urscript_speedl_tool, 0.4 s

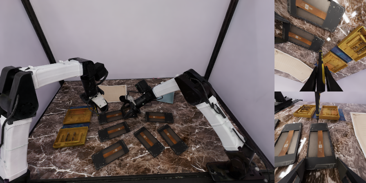R -87 609 554, -83 51 -23, -26 1 97, 73. L -230 511 512, -5 100 5, -70 0 -72, 15. Camera 622, -1 63 78, 100 1 0

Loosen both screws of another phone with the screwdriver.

speedl(in_tool([0.000, 0.000, 0.000, 0.00, 0.00, 0.00]), a=5) # right
rq_move(89) # right
speedl(in_tool([0.000, -0.002, 0.002, 0.00, 0.00, 0.00]), a=5) # left
rq_move(255) # left
